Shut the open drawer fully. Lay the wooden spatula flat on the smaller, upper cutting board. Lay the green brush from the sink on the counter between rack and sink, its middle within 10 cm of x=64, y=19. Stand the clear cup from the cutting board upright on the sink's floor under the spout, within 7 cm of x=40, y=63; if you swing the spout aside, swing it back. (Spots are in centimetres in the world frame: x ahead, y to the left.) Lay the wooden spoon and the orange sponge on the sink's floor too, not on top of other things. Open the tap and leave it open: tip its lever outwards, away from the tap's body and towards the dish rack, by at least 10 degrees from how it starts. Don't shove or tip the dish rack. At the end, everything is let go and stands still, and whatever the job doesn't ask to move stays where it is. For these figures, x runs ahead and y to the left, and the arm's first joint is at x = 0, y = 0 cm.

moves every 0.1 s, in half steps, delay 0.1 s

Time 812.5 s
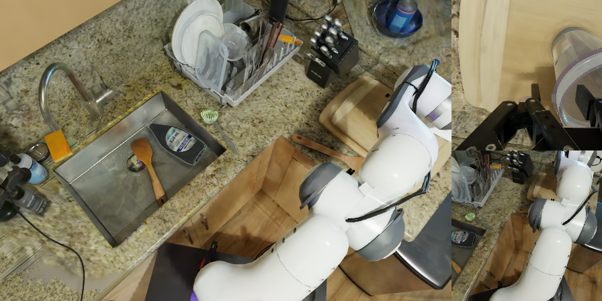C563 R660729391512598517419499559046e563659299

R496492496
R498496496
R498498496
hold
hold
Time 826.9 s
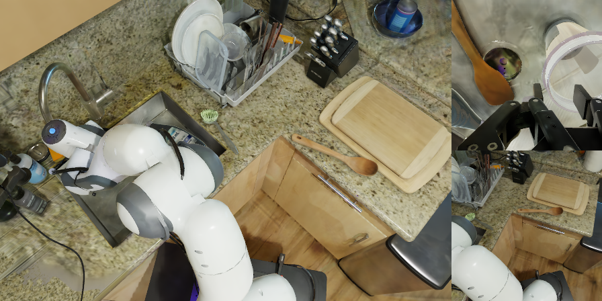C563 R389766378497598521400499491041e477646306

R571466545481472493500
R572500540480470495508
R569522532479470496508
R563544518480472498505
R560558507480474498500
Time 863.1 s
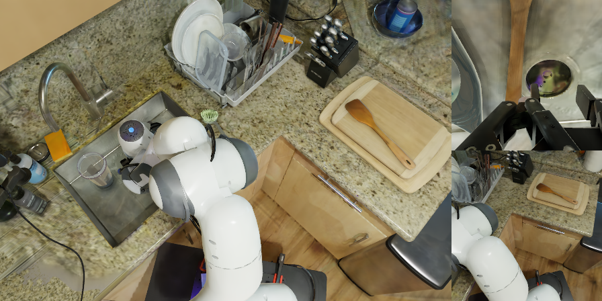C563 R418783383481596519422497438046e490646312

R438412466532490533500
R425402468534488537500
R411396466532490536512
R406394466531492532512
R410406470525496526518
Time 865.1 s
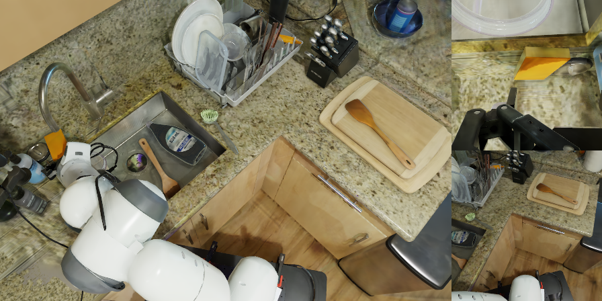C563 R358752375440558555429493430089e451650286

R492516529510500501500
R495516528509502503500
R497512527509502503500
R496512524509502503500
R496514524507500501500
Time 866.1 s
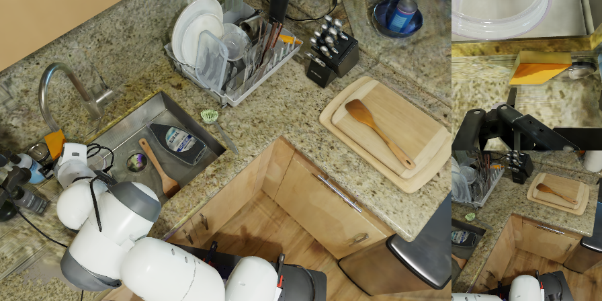C563 R353757378440556556429493430089e447657287

R512500514506500500500
R510500512
R507500510
R506502505
R503500503
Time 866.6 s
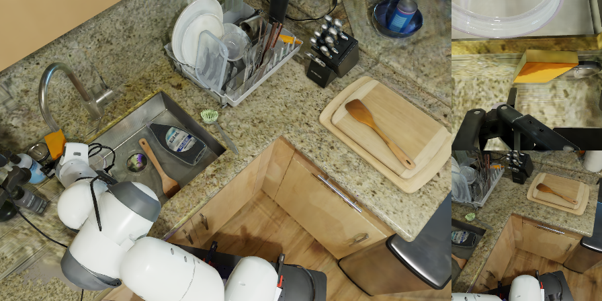C563 R354757379440555558428495430089e446658287

hold
hold
hold
hold
hold
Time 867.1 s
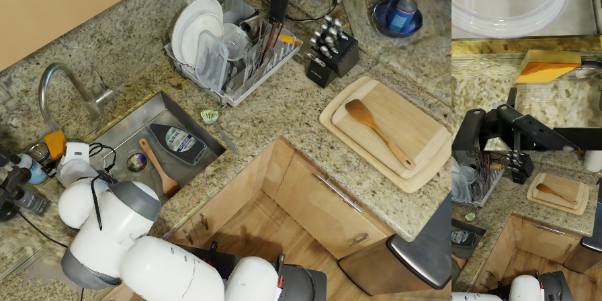C563 R355757380440555558428495430089e446658288

hold
hold
R495508506
R490516510
R485528519
R481538523500502500500
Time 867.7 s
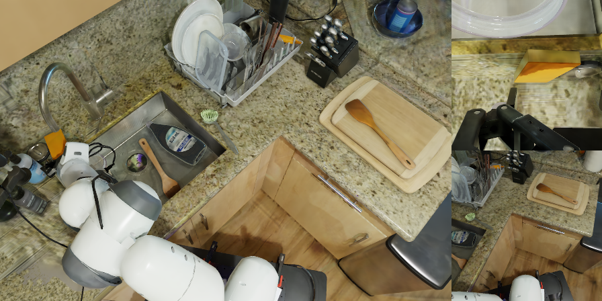C563 R354757380439554558428495430089e446659288

R480542525
R478540523
R479532519
R482526516
R485524513
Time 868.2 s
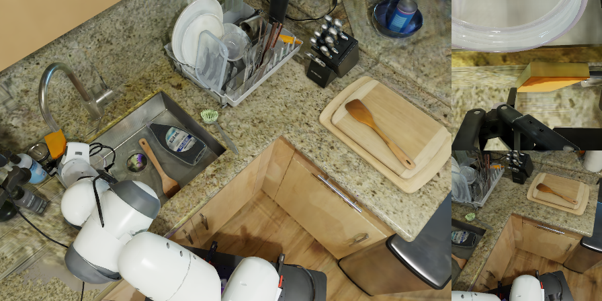C563 R352762383439554559428495431089e444665291

R486524512
R486526512
R486524512
R489520509
R492516506
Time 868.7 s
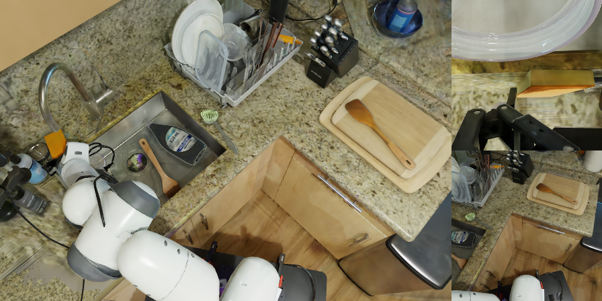C563 R350765385439553559428495431089e443669292

R494512503
R497510503
R497508503
R499504501
hold
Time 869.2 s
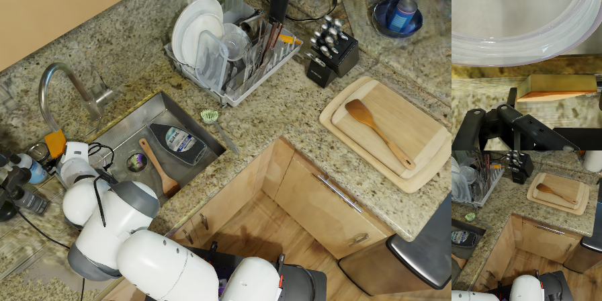C563 R349766386440554559428495431089e443670292

hold
hold
hold
R501500499500500500460
R501500499500500500460
R501500499500500500460
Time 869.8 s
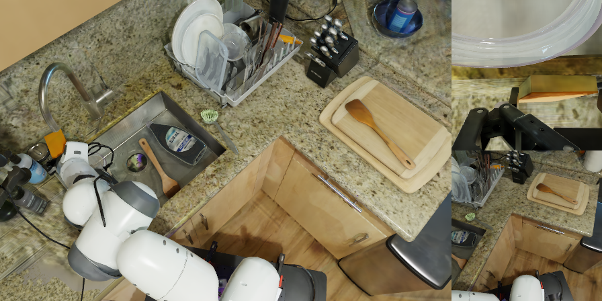C563 R349767386440554559428495431081e443670292

R501500499500500500460
R501500499500500500460
R501500499500500500460
R501500499500500500460
R501500499500500500460
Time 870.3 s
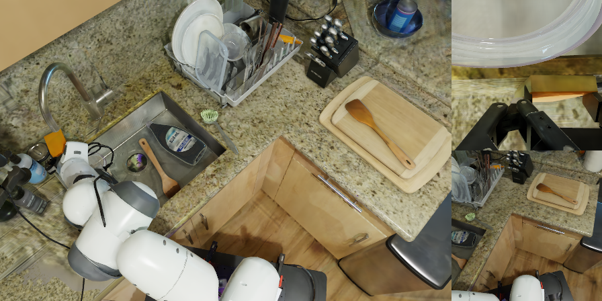C563 R349767386440554559428495431060e443670292

hold
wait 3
R505490494
R511480491
R524458484500502500460
R539436476499502499460
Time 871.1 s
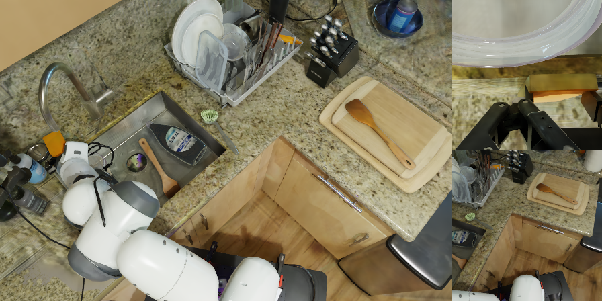C563 R349766386440554559428495431057e443669292

R571416463498502496460
R602406453497504494490
R617420448494504492490
R626440445493506490490
R623456445491504489490
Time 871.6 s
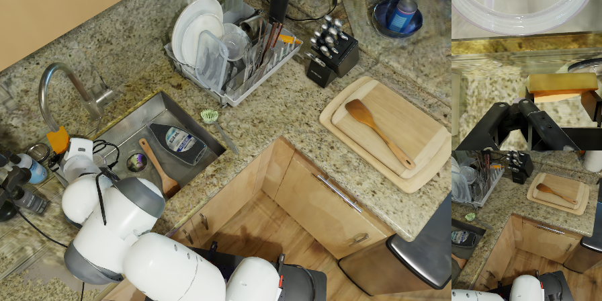C563 R360755383442556560426494433057e449656289

R620470448491504489490
R617478451491504489490
R615480454490506490490
R615484457490506490490
R613486458488506489490
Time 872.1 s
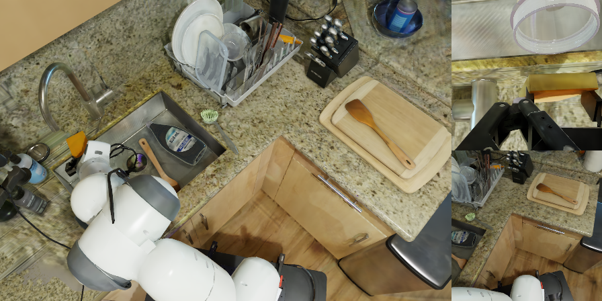C563 R379753377448563558422494437057e458643286

R612488460488506489490
R611492461487506488490
R611496461484506488490
R608496461484508488490
R604500463483508486490e563448471
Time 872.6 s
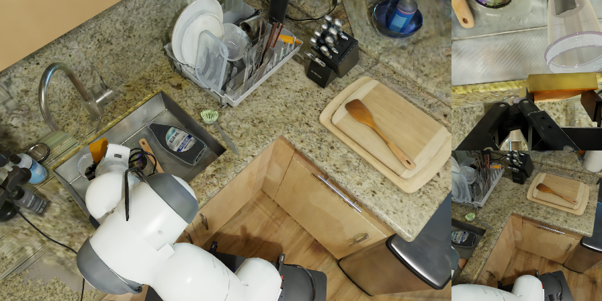C563 R397755372456570556418494442056e466635284

R602506462480508486490
R590518466474512484490
R578530469470516482490
R542544482466520484490
R510554493463524484490
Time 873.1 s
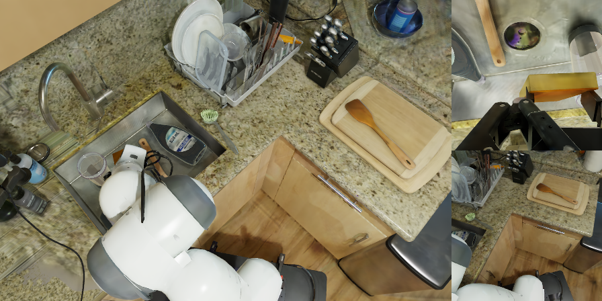C563 R414762367469582548413496450056e472630281

R475560506467522485490
R447564519471520490490
R433570525476518491490
R434582529480516492490
R443590531484514493490
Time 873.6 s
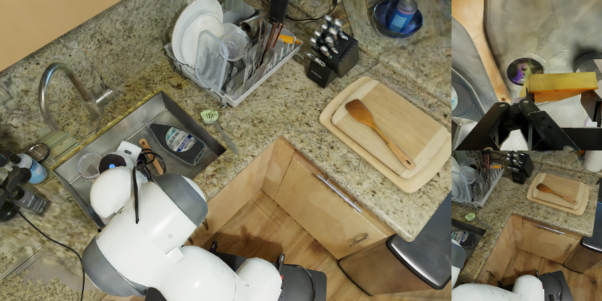C563 R411773366482593532408495462056e468634283

R457590531490512496490
R470588529493508499490
R481572523497506500490
R488556519
R489542512500504503514
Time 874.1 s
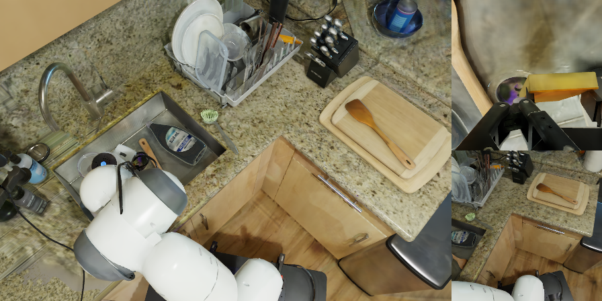C563 R406788368487595527406496466056e459645290

R489534506502504504508
R492532503503504506508
R494532500503504506500
R496534499502504504500
R497534497
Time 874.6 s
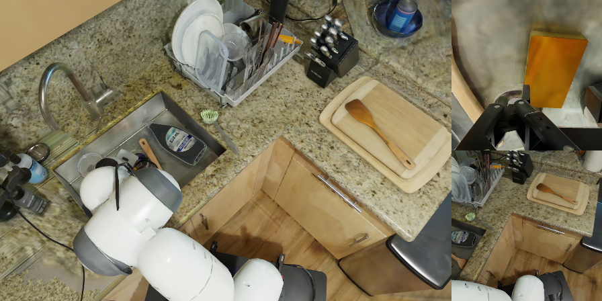C563 R406796367487595527406496466064e456649292

R497534497502504504500
R496532499503504506500
R496524502503504506500
R496520502503502506500
R496518502
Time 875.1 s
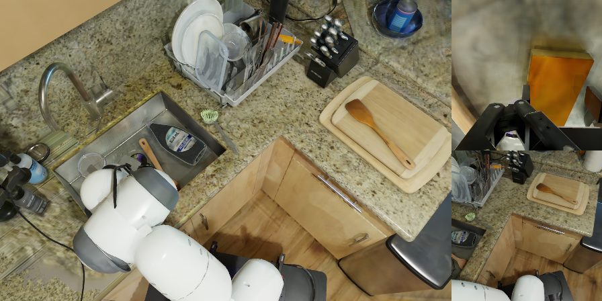C563 R407802364487595527406496466064e454653294

R496516502
R496514504
R496514504
R494514503
R494514503
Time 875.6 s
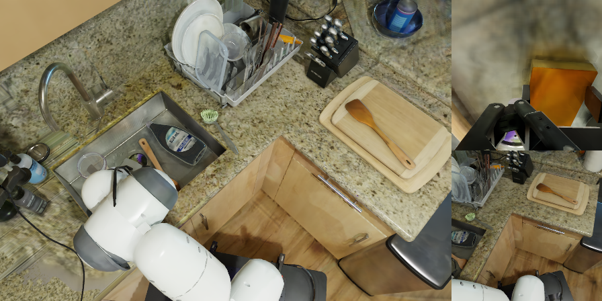C563 R407805363486595527406496466064e453655295

R494510503
R495506506
R493504507
R495500509
R493500510
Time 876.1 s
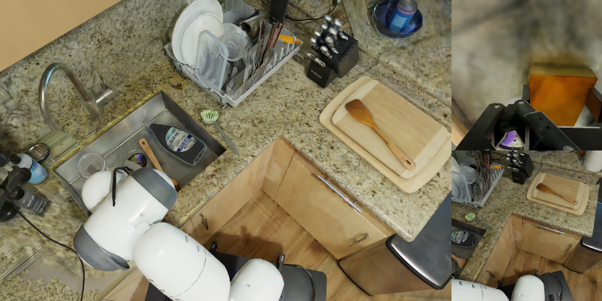C563 R407807362486595527406496466064e453656295

R495500509
R496500507
R496500504
hold
hold
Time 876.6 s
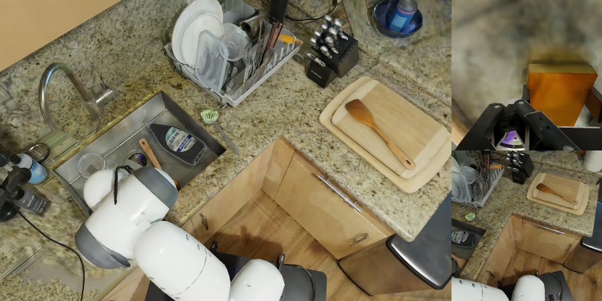C563 R407807364485595528406495467064e453657296

hold
hold
hold
R501500499499500499518
R501500499499500499518
R501500499499500499515
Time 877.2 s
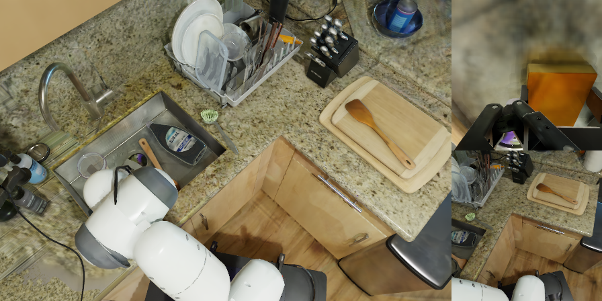C563 R407807364485595528406494467071e453657296

R501500499499500499506
hold
hold
hold
hold
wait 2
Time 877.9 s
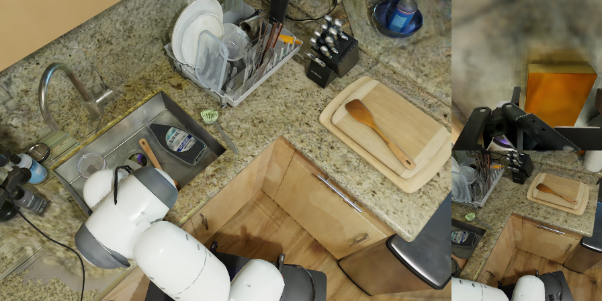C563 R407807363485595527406495467082e453657296

hold
R503488500
R503476500
R512436514501494499500
R519400526503486497500
R531374549504476496500
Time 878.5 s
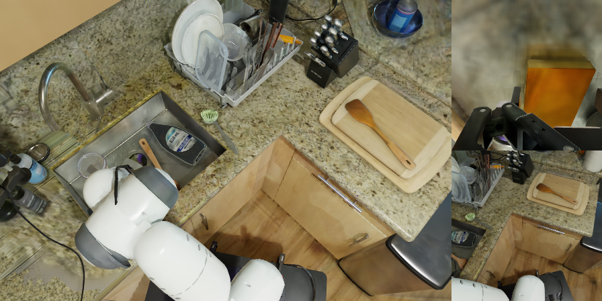C563 R406804365485595528406495467082e455655296

R544364561504468496500
R552370573504462493500
R553380578505460494500
R542388581504462496500
R526392583506464497500
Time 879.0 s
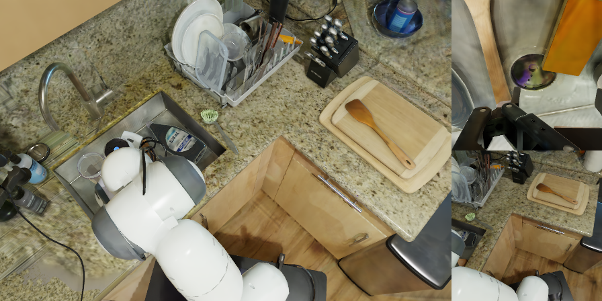C563 R412782381482594528413498451082e468643297

R507394586507470498507
R493394589509474503507
R477394588510480504505
R469396589510486507500
R466398592512488508500
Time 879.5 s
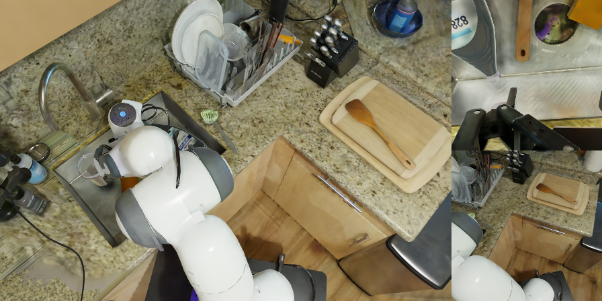C563 R413762398477593530420500440089e479638300

R465400593513490510500
R466404597513488512500
R465408601513488512500
R464416609515486514500
R461424617516484515500
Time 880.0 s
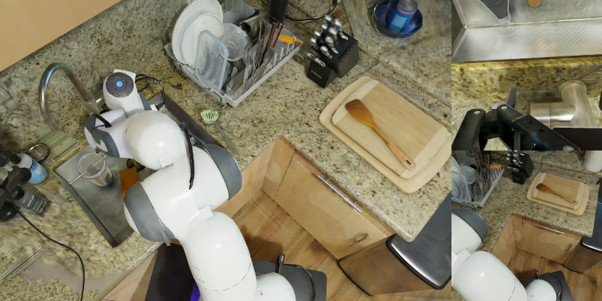C563 R408742416470588536423500436089e482639303

R457444613516486515500
R456460607515486514500
R455472600515488514500
R462488572510490510500
R462498566509492508500
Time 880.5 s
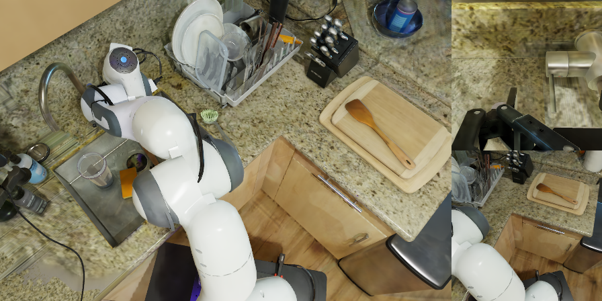C563 R402729435460581542427500432089e483646310

R464504559509492508500
R462506558509492508500
R469508548507494507500
R473514540506494505500
R476516535504496504500
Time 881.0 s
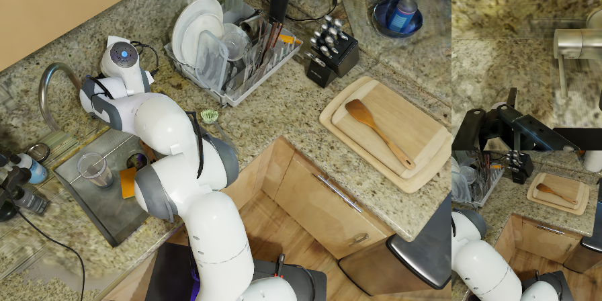C563 R398730442457579544428500430089e482654315

R478516529503496503500
R478516526503496503500
R478516523504494501500
R478516520504494501500
R478516520504496501500
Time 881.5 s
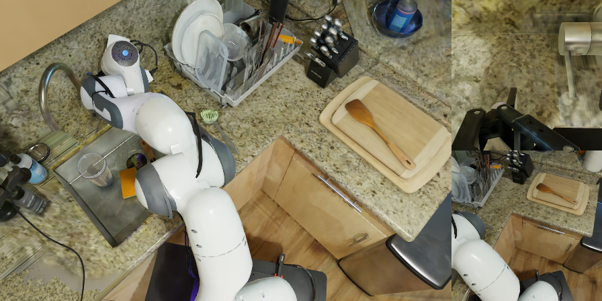C563 R396732446455578544428499430089e480659318

R481514518504496501500
R483510512504496501500
R489508509
R490504507
R492502506
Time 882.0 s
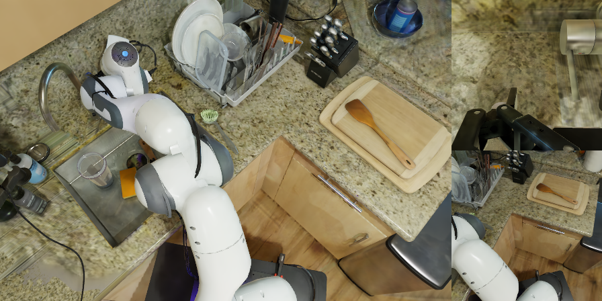C563 R394734448455577545429498430089e479662319

R490502505
R492504503
R494504503
R497502503
hold
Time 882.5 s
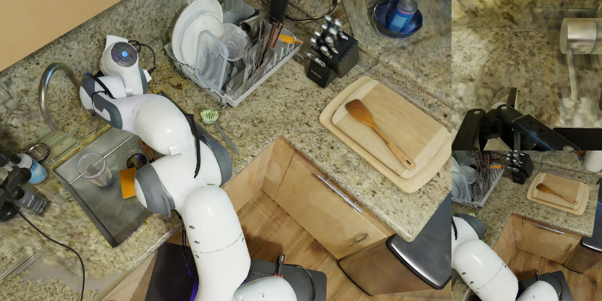C563 R393734448454577545430500429089e479663319

hold
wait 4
R496508504
R490516510
R487530523
R485538533
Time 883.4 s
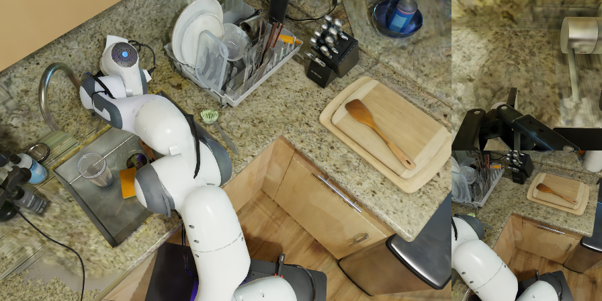C563 R392735449454576545430499429089e478665320

R490534531
R504526534
R514514532
R518506528
R520506522
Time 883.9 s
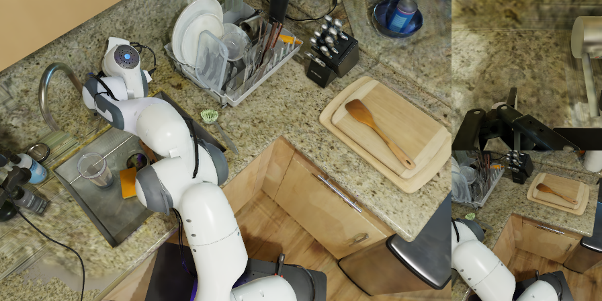C563 R391740453453575546430499429089e477673323

R522508518
R522510515
R519510512
R520512514
R522514515
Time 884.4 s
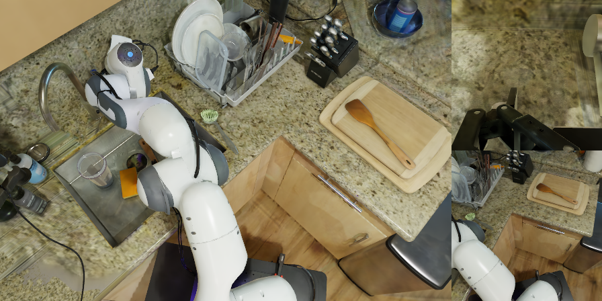C563 R393740456453575546430500429089e477676323

R524514515
R523512513
R519510509
R516506507
R514504505
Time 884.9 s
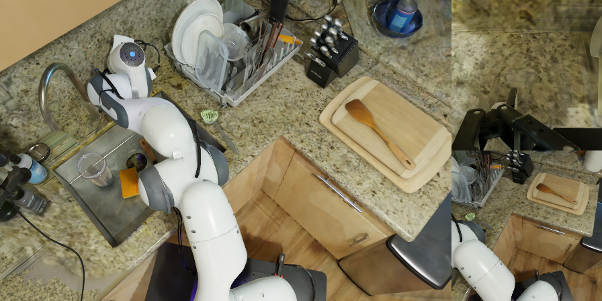C563 R394742457453575546430500429089e477678324

R514504505
R513504504
R513504504
R511502502
R509500503
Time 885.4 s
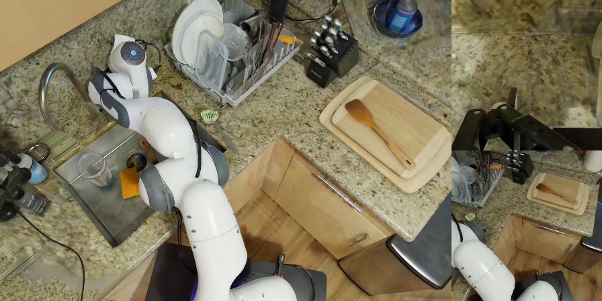C563 R395742458454576545430499429089e477679324

R506500503
hold
hold
hold
hold
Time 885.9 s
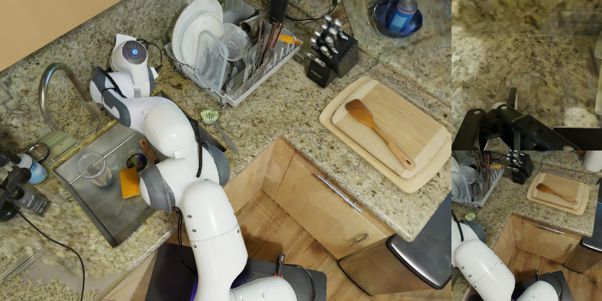C563 R396742458454576545430499429089e478678324

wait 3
R494496489
R492490479
R496474461
R503458442
R526434423
R552416406
R569416403
R575424400496500496500
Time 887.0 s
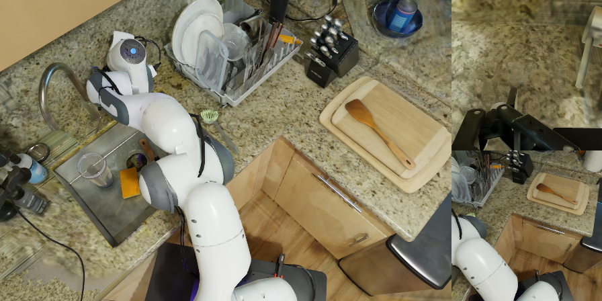C563 R397733454453575547430500429089e481667322

R562446408496500496500
R550466418494502497500
R532488434
R520500450
R512504461
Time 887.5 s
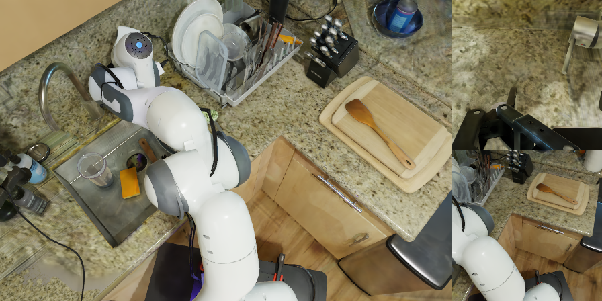C563 R406723445454576545430501428089e488650315

R509504470
R508502474
R509498476
R508500474
R506508476
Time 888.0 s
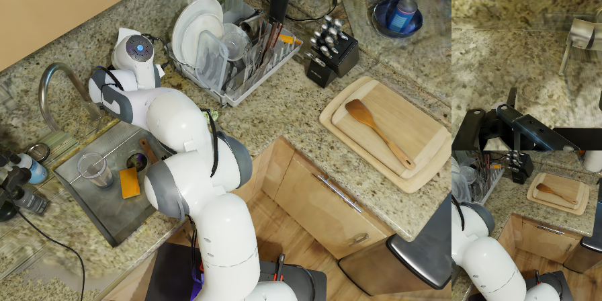C563 R406722443454576546430500429089e488648314

R504514481
R501514490
R500512497
R500506503
R499500504
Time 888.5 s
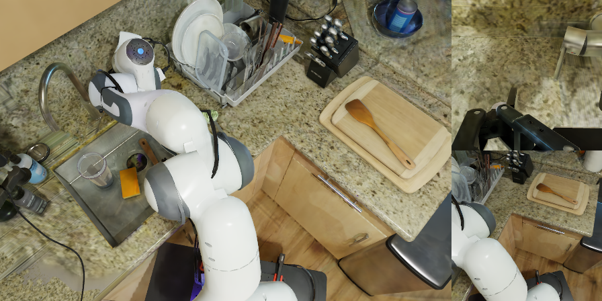C563 R407723440454577545430500429089e489646312

R497498506
R497498506
R497498506
R496498504
R496498504
R496498504
R496498504
R496498504
R496500504
R497502503
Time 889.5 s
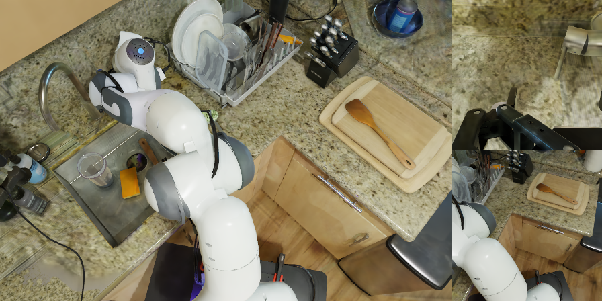C563 R407723440454577545429500429089e489646312

R497504503
R497506503
R497504503
R499504501
hold
hold
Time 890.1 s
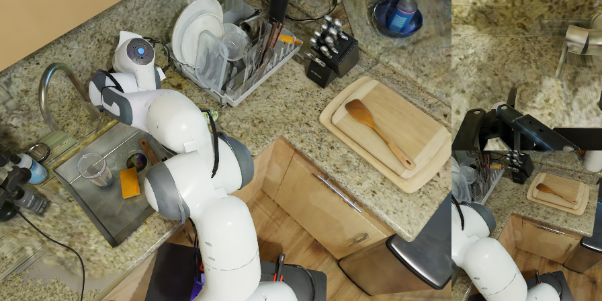C563 R407723441454576545429500429089e489646312

hold
hold
hold
hold
hold
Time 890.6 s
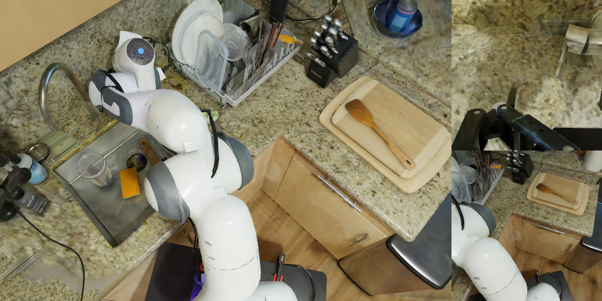C563 R407723441454576545429500429089e489646312

hold
hold
hold
hold
hold
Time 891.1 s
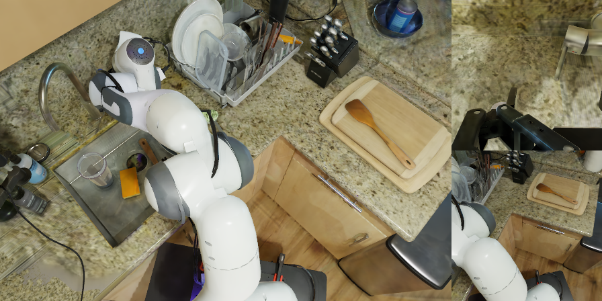C563 R407723441454577545430500429089e489646312

hold
hold
hold
hold
hold
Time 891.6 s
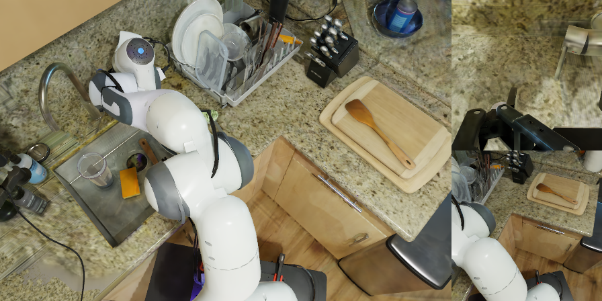C563 R407723441454577545430500429089e489646312

done
